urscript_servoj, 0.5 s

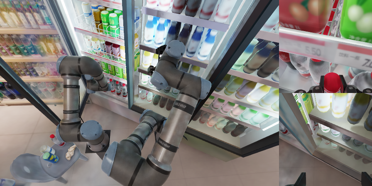R joints 59 -145 114 -83 -74 -28, 263 -170 1104, 48 3 -88, 1 -100 -3, 88. L joints 88 -38 108 -200 -98 8, 720 327 608, 64 -15 -76, -23 -97 0, 28. Camera -332 0 1666, 62 -6 -78, -5 -100 3
servoj([1.0222, -2.5355, 1.9927, -1.4465, -1.2962, -0.4926]) # right
rq_move(0) # right
servoj([1.5409, -0.6626, 1.8834, -3.4919, -1.7026, 0.1427]) # left
rq_move(174) # left

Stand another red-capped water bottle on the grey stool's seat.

servoj([1.5408, -0.6699, 1.8877, -3.4943, -1.7024, 0.1427]) # left
rq_move(255) # left
